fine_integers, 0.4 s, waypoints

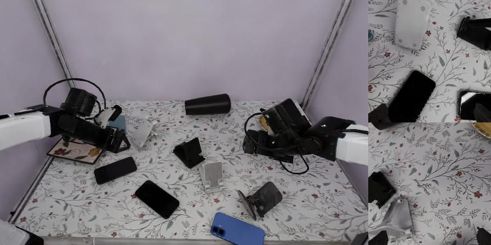R 294 -213 170, 62 17 -76, -5 -97 -25, 95. L 334 247 147, 43 -41 -80, -47 -86 18, 95. Camera -172 1 668, 76 3 -65, 3 -100 -1
29401,-21304,17028,-27499,1937,-9513,9460,33446,24690,14709,26488,-5978,7726,9460

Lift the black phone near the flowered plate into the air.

29402,-21304,17029,-27498,1937,-9513,9460,32227,28568,9427,26125,-13209,4463,9460
